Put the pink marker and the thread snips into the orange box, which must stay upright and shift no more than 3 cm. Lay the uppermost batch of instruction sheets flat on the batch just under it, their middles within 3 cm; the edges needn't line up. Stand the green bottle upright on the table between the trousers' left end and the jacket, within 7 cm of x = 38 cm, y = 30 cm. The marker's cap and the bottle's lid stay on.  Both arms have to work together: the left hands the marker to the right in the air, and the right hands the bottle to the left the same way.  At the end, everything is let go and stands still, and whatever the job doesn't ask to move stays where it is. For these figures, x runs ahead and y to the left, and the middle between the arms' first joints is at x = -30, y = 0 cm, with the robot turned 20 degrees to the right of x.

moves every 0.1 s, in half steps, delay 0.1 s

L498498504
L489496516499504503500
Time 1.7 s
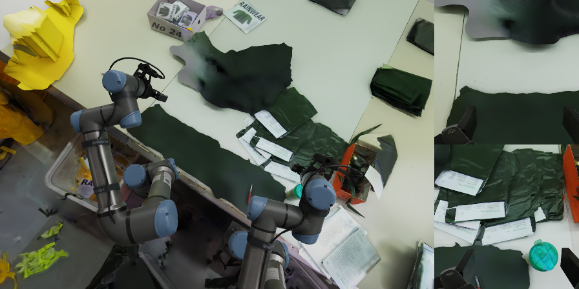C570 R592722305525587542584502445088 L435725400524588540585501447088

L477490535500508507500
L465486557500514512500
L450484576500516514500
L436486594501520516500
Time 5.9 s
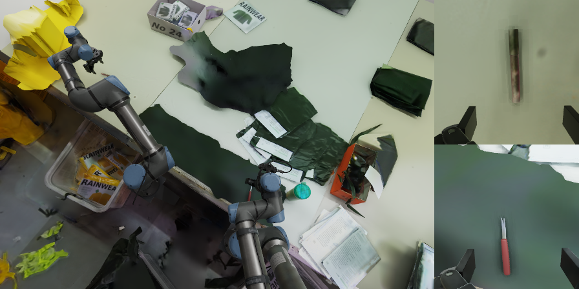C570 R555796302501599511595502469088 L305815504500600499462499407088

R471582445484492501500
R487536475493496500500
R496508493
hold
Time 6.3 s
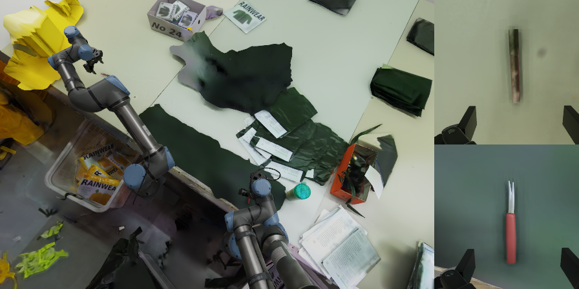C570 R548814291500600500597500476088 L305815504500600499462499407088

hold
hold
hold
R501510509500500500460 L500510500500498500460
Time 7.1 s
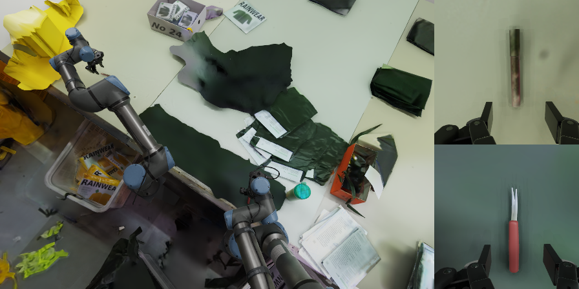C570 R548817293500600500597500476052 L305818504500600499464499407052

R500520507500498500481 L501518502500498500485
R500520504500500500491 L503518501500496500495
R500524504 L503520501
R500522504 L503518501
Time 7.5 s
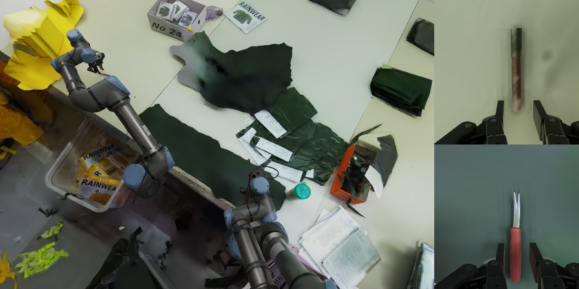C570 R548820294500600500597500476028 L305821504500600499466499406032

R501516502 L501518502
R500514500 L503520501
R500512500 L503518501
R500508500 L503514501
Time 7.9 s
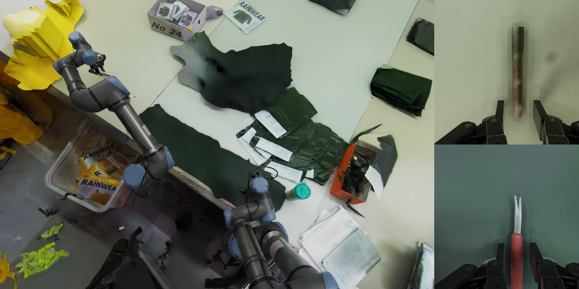C570 R548824294500600500597500476028 L305825504500600499466499406032

R500506500 L503514501
R500506500 L503514501
L503512501
R500500500500500500472 L501506502500500500468
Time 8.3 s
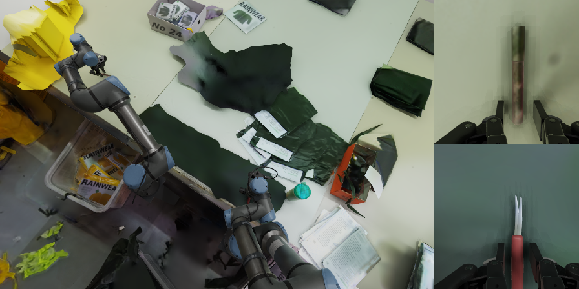C570 R548825294500600500597500476028 L305827504500600499466499406032

R500500500500500500472 L501502502500500500468
R500500500500500500473 L503500501500500500469
R500500500500500500488 L503500501500500500484
R500500500500500500490 L503500501500500500488
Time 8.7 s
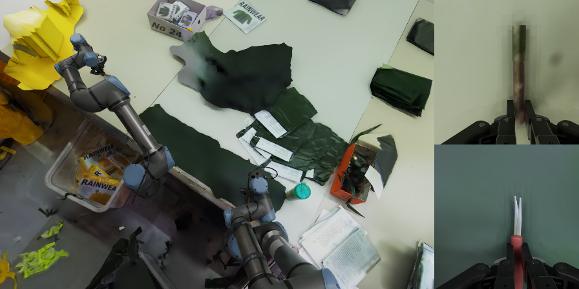C570 R548825294500600500597500476010 L305827504500600500466500406012

R500500500500500500491 L503500501500500500488
R500500500500500500491 L503500501500500500488
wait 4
R500488500 L503488501
R500476500 L503476501
R499478503 L503478501
R499478503 L499470503
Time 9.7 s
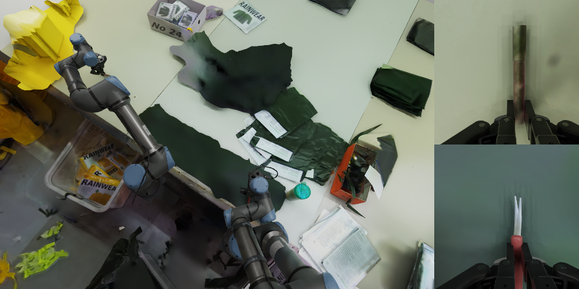C570 R548823294500600499597500476010 L306827503500600499466499406012

R501474502 L501468502
R499476503 L501470502
R499478503 L500470504
R498476501 L500468504
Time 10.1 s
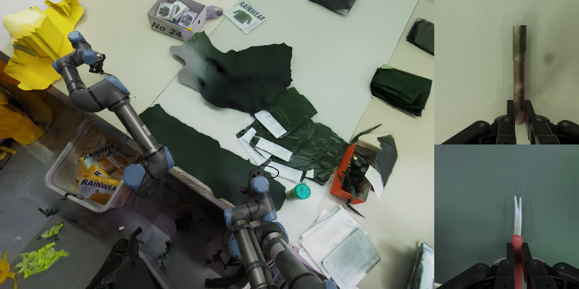C570 R548819294500600499597500476010 L306823503500600499466499406012

R499478503 L500470504
R499490503 L501482502
R501498502 L501490502
L501492502
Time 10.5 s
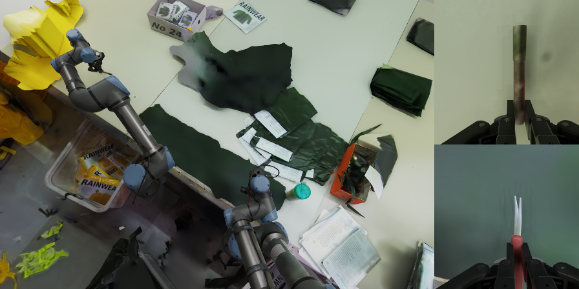C570 R548816294500600499597500476010 L306820504500600499466499406012

L501494502
L499494503
L501494502
L501496502
hold
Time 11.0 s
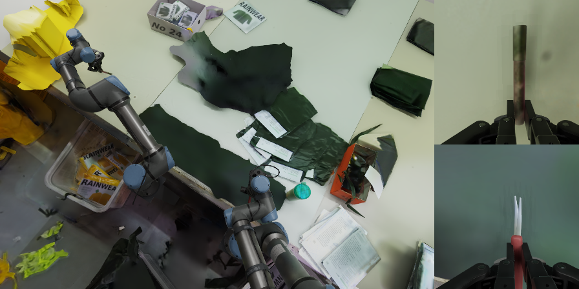C570 R548816294500600500597500476010 L306819504500600500466500406013

hold
hold
R501496506
R505482523
R512466546502502503491
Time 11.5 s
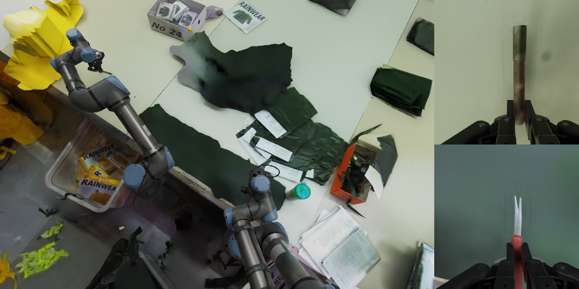C570 R548815295500600500597500476010 L306819504500600500466500406013

R527450573505504504491
R543438596507506503491
R563428616507506503491
R588424631507508503491
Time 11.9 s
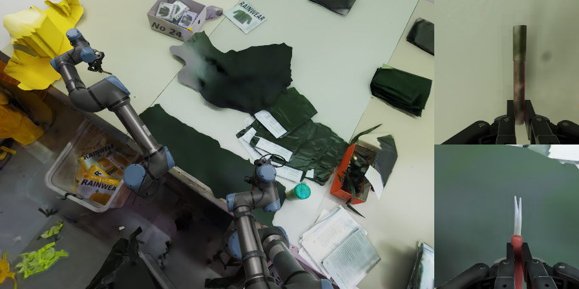C570 R554805310498600503596503474010 L306819504500600500466500406013

R620424640508508502491
R652430643510510501491
R686438636512510500491
R717448622511510498491
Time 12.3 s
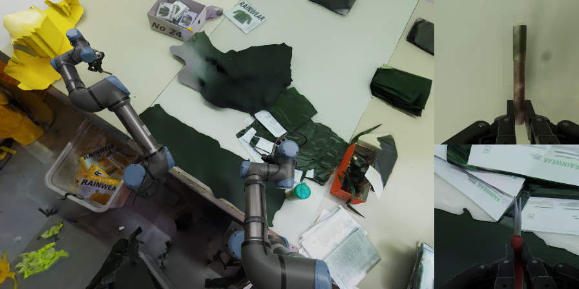C570 R577791335497600509595505468010 L306819504500600500466500406013

R744458601511508495491
R766470575511510495491
R780484545511510495491
R782498511510510494491
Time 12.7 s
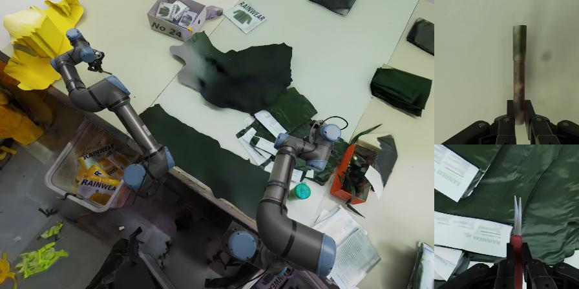C570 R623783353501599517593506463010 L306819504500600500466500406013

R776508482508508490491
R760516456506508491491
R733520440505508492491
R701524429505506492491
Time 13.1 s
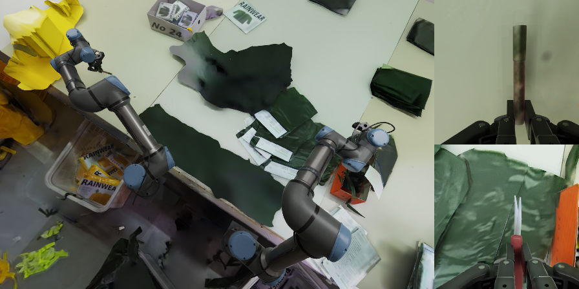C570 R673784350507597522591503458010 L306819504500600500466500406013

R660524431503504493491
R618522443501504494491
R571516463
R530510484
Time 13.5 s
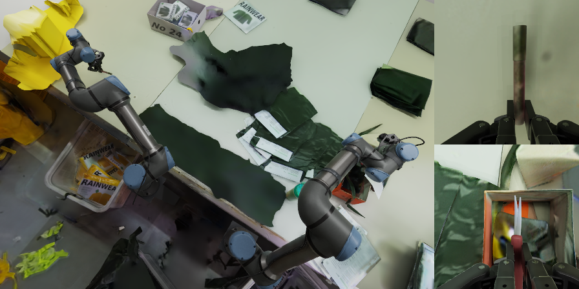C570 R701787338512596524590500455010 L306819504500600500466500406013

R507504496
hold
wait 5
R497530502493500504491
R490594504473502514491
